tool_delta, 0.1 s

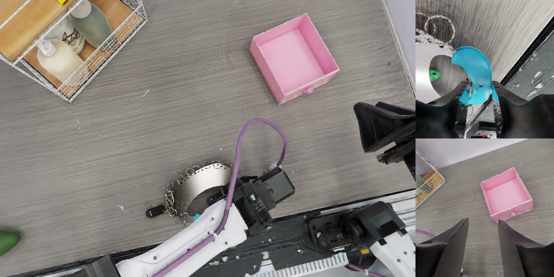R 257 461 132, -25 23 94, 93 34 16, 42. L 26 728 -37, 1 100 0, 53 0 -85, 28. Camera 764, 0 98 18, 100 0 0

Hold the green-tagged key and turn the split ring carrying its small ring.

R484470513531501490488 L495496466500499503472
